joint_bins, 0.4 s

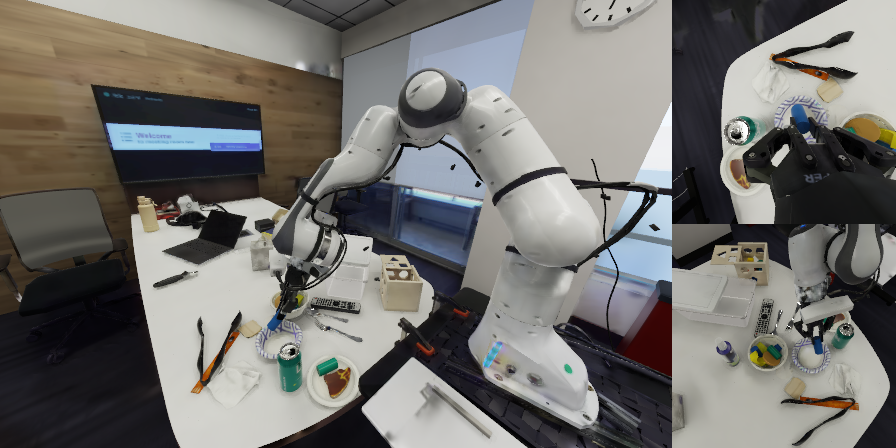R joints 5 40 26 -124 52 176 87, 510 312 144, 12 43 -89, 91 -42 -8, 29. Camera -32 574 650, 70 -63 -34, -66 -75 2

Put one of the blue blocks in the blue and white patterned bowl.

125 154 133 141 125 141 119 0
